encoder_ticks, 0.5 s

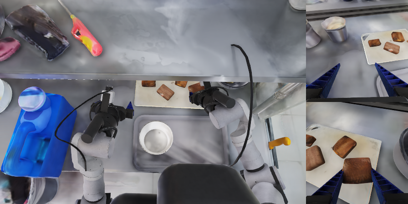R joints -32 -25 15 -102 -25 70 -80, 530 -144 40, 68 25 -69, 34 -94 0, 68. L joints -8 8 6 -137 15 83 92, 439 213 116, 80 -14 -58, -16 -99 1, 103. Camera 119 57 957, 35 1 -94, 2 -100 0
1686,1759,2215,892,1766,2844,1138,68,1959,2143,2120,487,2216,2994,3097,103

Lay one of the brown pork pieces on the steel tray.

1663,1748,2199,856,1748,2892,1150,62,1959,2143,2120,487,2216,2994,3097,103
